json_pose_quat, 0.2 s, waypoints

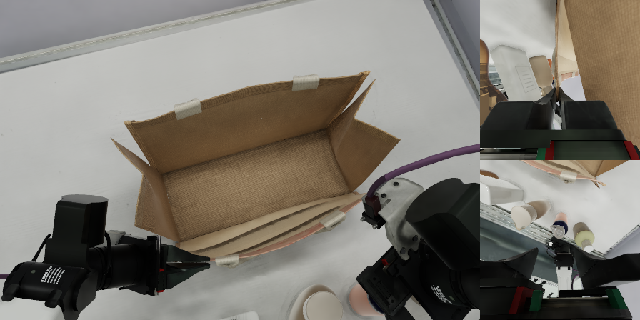R 144 -207 237, 21 19 -96, 46 -89 -8, 83. L 263 47 132, 0 -74 -68, 91 -27 30, 3. Camera 163 4 818, 33 -8 -94, -25 -97 -1
{"right": {"position": [0.144, -0.207, 0.237], "rotation": [0.070, -0.963, -0.228, -0.124], "gripper": 0.083}, "left": {"position": [0.263, 0.047, 0.132], "rotation": [0.338, 0.767, 0.499, -0.220], "gripper": 0.003}}

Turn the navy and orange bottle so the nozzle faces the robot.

{"right": {"position": [0.145, -0.215, 0.226], "rotation": [0.029, -0.974, -0.185, -0.126]}, "left": {"position": [0.270, 0.056, 0.108], "rotation": [0.304, 0.769, 0.527, -0.196], "gripper": 0.001}}
